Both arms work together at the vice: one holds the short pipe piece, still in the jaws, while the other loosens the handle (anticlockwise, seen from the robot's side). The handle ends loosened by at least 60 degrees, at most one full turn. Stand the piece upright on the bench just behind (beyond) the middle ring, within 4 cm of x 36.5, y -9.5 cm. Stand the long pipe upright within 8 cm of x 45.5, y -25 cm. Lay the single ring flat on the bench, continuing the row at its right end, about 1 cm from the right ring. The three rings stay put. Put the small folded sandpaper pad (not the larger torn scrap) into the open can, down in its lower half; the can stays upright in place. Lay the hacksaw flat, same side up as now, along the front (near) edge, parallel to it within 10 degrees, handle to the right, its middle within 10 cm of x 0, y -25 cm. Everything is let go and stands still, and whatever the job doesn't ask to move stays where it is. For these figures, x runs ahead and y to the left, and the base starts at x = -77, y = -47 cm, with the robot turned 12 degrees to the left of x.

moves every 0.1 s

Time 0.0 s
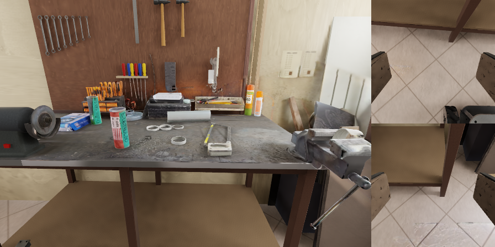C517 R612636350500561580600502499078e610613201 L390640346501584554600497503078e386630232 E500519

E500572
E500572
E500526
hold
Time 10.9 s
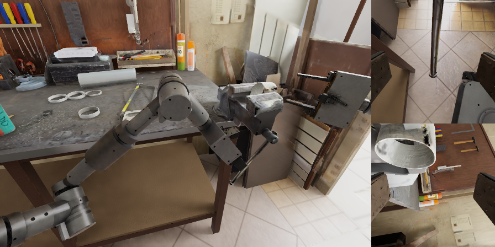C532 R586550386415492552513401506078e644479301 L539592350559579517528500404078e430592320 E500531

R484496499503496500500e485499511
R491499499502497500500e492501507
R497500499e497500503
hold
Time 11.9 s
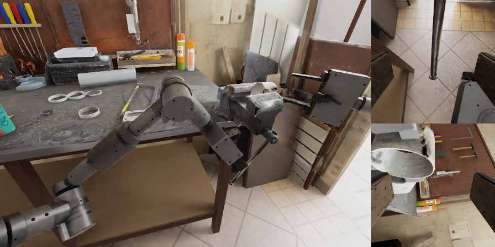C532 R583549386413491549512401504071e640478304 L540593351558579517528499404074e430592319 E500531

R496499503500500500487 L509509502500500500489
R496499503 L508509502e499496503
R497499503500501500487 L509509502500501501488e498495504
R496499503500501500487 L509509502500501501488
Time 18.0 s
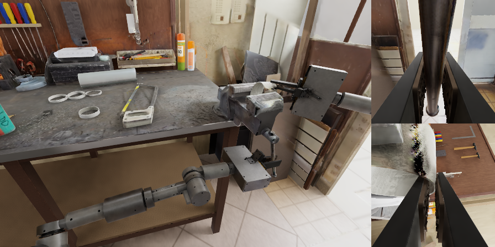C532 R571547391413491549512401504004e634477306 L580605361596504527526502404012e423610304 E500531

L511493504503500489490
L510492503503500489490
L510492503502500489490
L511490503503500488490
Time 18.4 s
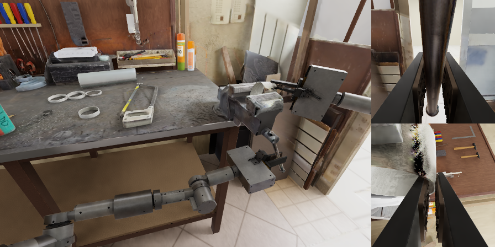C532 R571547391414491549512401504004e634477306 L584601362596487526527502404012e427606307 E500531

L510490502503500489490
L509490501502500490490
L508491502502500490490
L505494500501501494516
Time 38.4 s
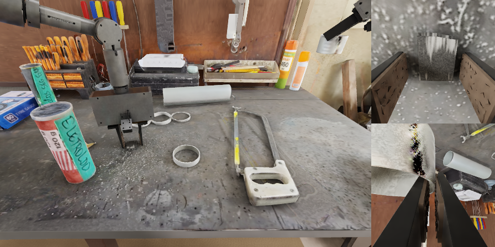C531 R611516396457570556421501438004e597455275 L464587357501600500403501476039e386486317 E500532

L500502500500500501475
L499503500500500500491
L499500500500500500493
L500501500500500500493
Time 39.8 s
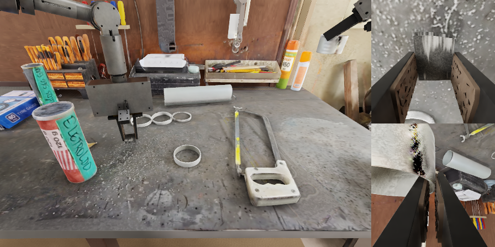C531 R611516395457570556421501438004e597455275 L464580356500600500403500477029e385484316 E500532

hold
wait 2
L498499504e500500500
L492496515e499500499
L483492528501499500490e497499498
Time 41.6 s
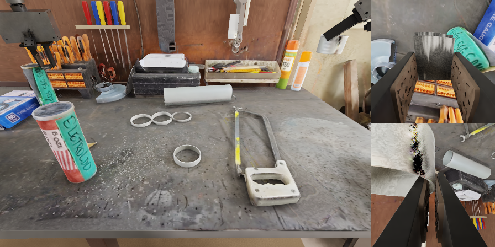C531 R611516395457570556421501438004e597455275 L381542414497599517403502475029e376483312 E500532

L448476504504501502490e494500497
L462482501503501502504e496501499
L478490500e497501499
L492496500500500500490e500501501
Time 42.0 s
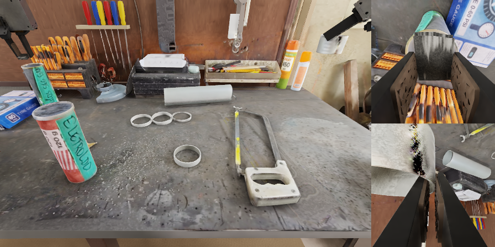C531 R611516395457570556421501438004e597455275 L364533415495597522403500476029e373483310 E500532

L499500500500500500504
hold
L500500500500500500490
hold
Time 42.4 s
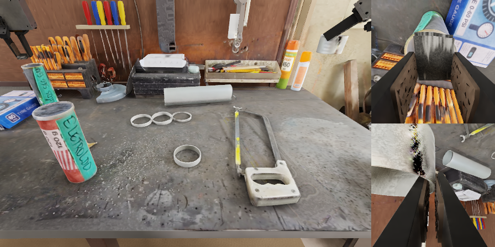C531 R611516395457570556421501438004e597455275 L363533415495597522403500476029e374483311 E500532

L500501500500499500504
hold
L500504503500500500490
L499508505
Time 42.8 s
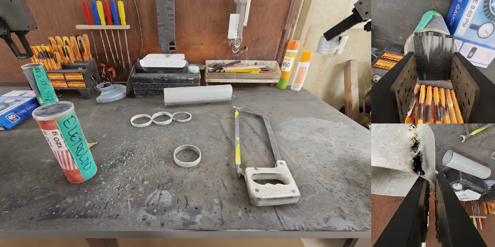C531 R611516395457570556421501438004e597455275 L363534415495597522403501475029e374483311 E500532

L500511507501500500504
L500512508
L500511506501500501490
L500512504500500500490
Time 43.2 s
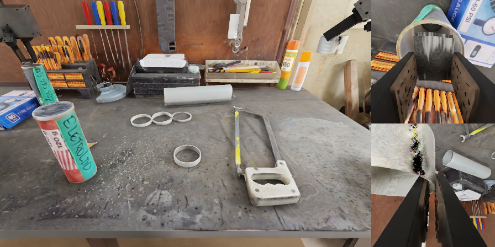C531 R611516395457570556421501438004e597455275 L363539418494597523403500476029e373484312 E500532

L500514502498500499504
L500512502
L500511501499500500490
L500512500498500500490
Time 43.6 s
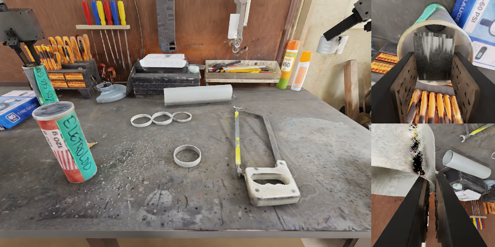C531 R611516395457570556421501438004e597455275 L364541419496597523403502476029e373485313 E500532

L500508500498500500514
L499504499
L499502500500500500494
L500501500500500500493
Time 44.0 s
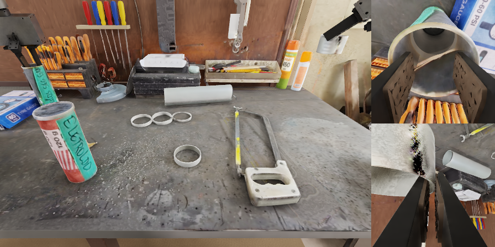C531 R611516395457570556421501438004e597455275 L363545419496598520403500476033e374487315 E500532

hold
hold
hold
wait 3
L500494500502500500500
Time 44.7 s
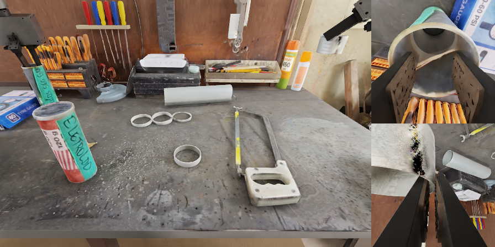C531 R611516395457570556421501438004e597455275 L363544419495598520403500477032e374486314 E500532

L500488500503500501500
L500486500503500501500
L500485501
L500486501503500500500
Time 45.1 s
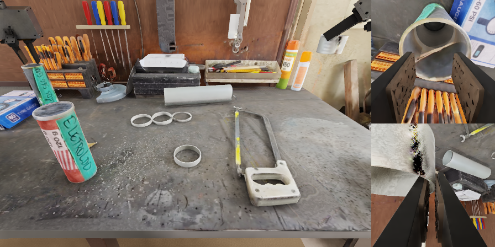C531 R611516395457570556421501438004e597455275 L363540419495597524403501477032e373484312 E500532

L500487500503500501500
L501487500502500501500
L501488500502500500540
L500487500502500500540
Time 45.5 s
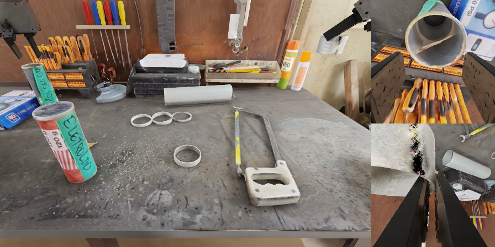C531 R611516395457570556421501438004e597455275 L364535419494596527403500477051e373482310 E500532

L500488500502500500527
L500494500501500500507
hold
hold
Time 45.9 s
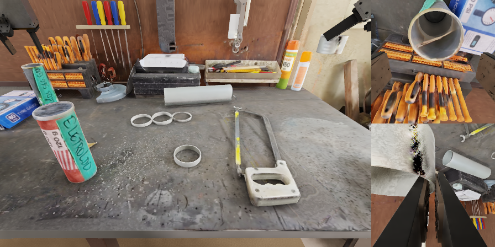C531 R611516395457570556421501438004e597455275 L364531419494596529403500477078e373482310 E500532

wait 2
L500501501500498500500e501501501
L499501501500494499500e502502502
L498501501501489497500e501502503
L499500502501483495500e502503503
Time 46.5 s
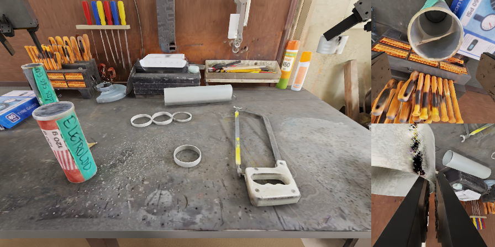C531 R611516395457570556421501438004e597455275 L363531419493596528407504464078e374482310 E500532

L499499503501480494500e503504505
L498500504502478493500e502504505
L498501504502476493500e502503504
L498500503502476493500e503504505
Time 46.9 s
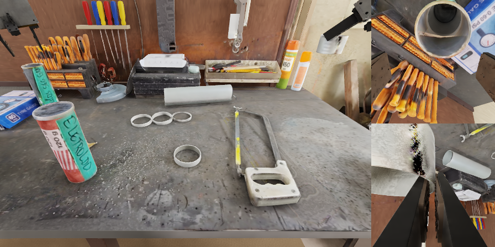C531 R611516395457570556421501438004e597455275 L362531421494596529425515435078e375484312 E500532

L498501503502477493500e502504504
L498501503501479494500e502505505
L499501503501483495500e502505505
L499501502501487496500e501503503
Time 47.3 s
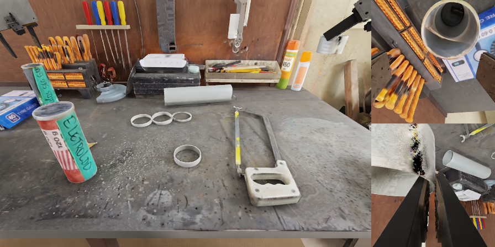C531 R611516395457570556421501438004e597455275 L361531422493596528447521418078e375485314 E500532

L499500501501493498500e501501502
Le501501501
hold
hold
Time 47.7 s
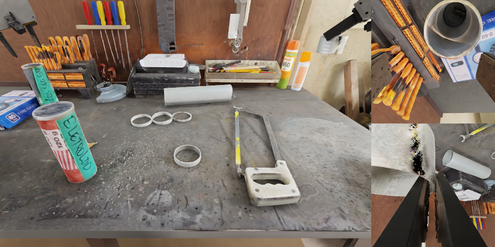C531 R611516395457570556421501438004e597455275 L361530422494595529452523415078e376485314 E500532

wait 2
L509501504501500499500e504501502
L533504514503501497500e511499503
L566507525506502494500e520496504
L597510530508503490500e529493504
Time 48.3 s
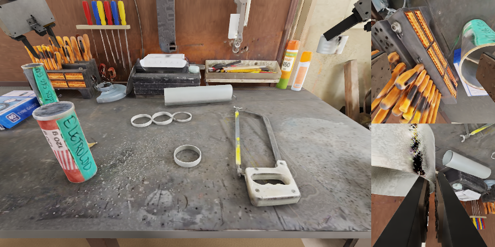C531 R611516395457570556421501438004e597455275 L381533430501594535454532417078e381483315 E500532

L620514528508503486500e536491503
L636520520507501483500e542491502
L645525508505499481500e546491499
L642529496502496479500e548492497
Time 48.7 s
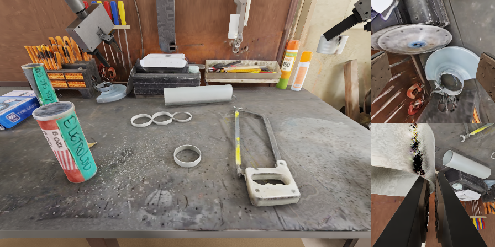C531 R611516395457570556421501438004e597455275 L440542437525586544466550420078e399479315 E500532

L631533486499492479500e549494495
L615535479497489480500e547496493
L593537476495487482500e543497491
L573537476495486485500e539499491
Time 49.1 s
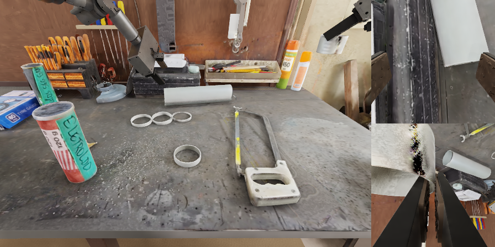C531 R611516395457570556421501438004e597455275 L483555429541579545493552415078e416478312 E500532

L551533479496487489500e532500491
L533525483496490493500e524501493
L517515491498494496500e514501496
L506507497e505501499
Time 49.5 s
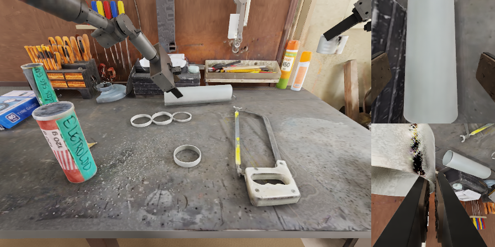C531 R611516395457570556421501438004e597455275 L498566422543576548514547413078e426478309 E500532

L502501499
hold
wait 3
L501505504
L503510508
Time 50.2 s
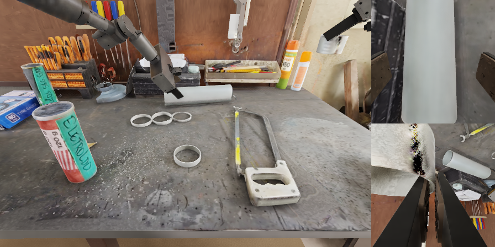C531 R611516395457570556421501438004e597455275 L499567422543576548514547413078e427478309 E500532

L504512508
L502508505
L503508505
L504510507499500500500
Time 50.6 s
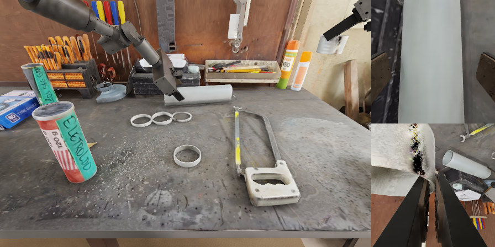C531 R611516395457571556421501438004e597455275 L500571426543576548514547413078e429482313 E500532

L504512507
L505512507
L505513507
L503509505
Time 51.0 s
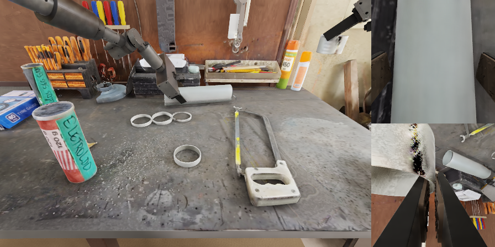C531 R611516395457570556421501438004e597455275 L502576429543577548514546413078e431486316 E500532

L503509505
L505511506
L505513506
L503509504
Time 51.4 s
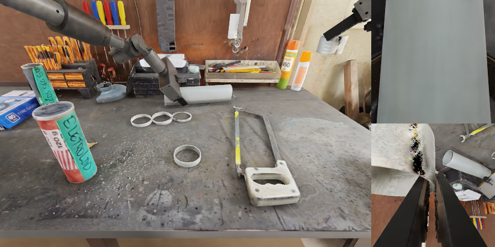C531 R611516395457571556421501438004e597455275 L503580431543577548514546413078e433490318 E500532

L501504501500499500482
L501501500500499500482
L501500500500500500487
L500500500500500500487
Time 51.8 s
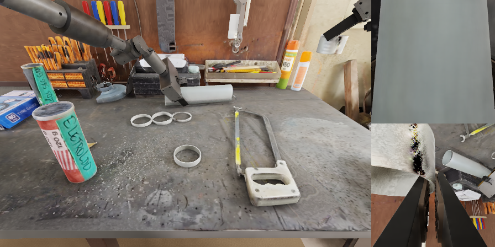C531 R611516395457571556421501438004e597455275 L504580432543577548514547413075e433491319 E500532

L500501500500500500487
L500494499
L500488498
L501486498
L501492499
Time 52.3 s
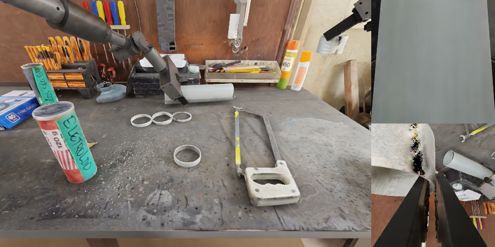C531 R611516395457571556421501438004e597455275 L504578430543577547513546412075e434489317 E500532

L500491500
L500488499
L501486499
L501485498
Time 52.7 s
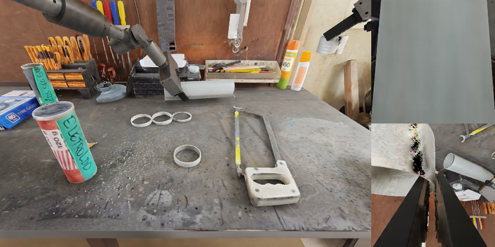C531 R611516395457571556421501438004e597455275 L504574430543577547513546412075e434487316 E500532

L500485498
L501491499
L501491499
L500488499
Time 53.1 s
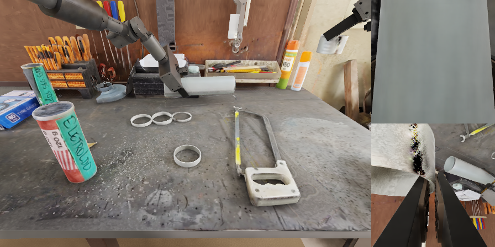C531 R611516395457571556421501438004e597455275 L504568429543578547513546412075e434485314 E500532

L501486499
L501491499
L500497500
hold
